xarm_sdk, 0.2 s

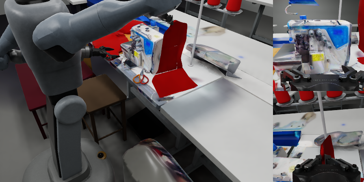R 626 -39 363, 76 26 -59, 20 -96 -17, 9. L 419 220 134, 96 -11 -25, -12 -99 -1, 103. Camera -109 -857 751, 42 67 -61, 85 -53 0
right.set_servo_cartesian([626.3, -38.7, 363.5, -163.6, -52.0, -1.3])
right.set_gripper_position(72)
left.set_servo_cartesian([419.3, 220.1, 134.0, -178.7, -75.8, -8.0])
left.set_gripper_position(850)

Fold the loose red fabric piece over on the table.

right.set_servo_cartesian([621.5, -53.9, 329.8, -162.4, -51.8, -5.8])
right.set_gripper_position(0)
